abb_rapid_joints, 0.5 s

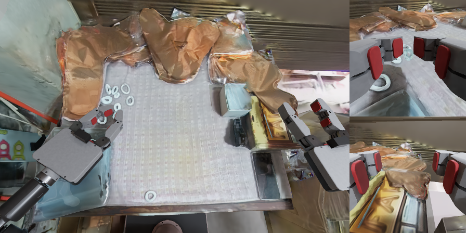R joints -132 45 -96 109 -112 -23 -31, 544 -459 148, 98 11 -19, 11 -99 -3, 106. L joints -73 -81 126 -101 32 12 -31, 570 180 64, 82 -48 -31, -52 -85 -4, 19. Camera 329 0 623, 36 -6 -93, -4 -100 5
T_ROB_R: MoveAbsJ [-131.8,44.9,-96.1,109.1,-111.9,-23.4,-31.4], vmax, fine, tool0;
T_ROB_R: g_MoveTo 106.0;
T_ROB_L: MoveAbsJ [-73.4,-80.8,125.7,-100.6,32.2,11.6,-30.9], vmax, fine, tool0;
T_ROB_L: g_MoveTo 18.8;

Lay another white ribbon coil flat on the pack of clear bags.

T_ROB_R: MoveAbsJ [-132.2,43.8,-95.3,109.3,-111.5,-23.0,-30.3], vmax, fine, tool0;
T_ROB_R: g_MoveTo 105.8;
T_ROB_L: MoveAbsJ [-64.7,-64.4,124.8,-112.0,29.5,9.0,-32.5], vmax, fine, tool0;
T_ROB_L: g_MoveTo 18.6;
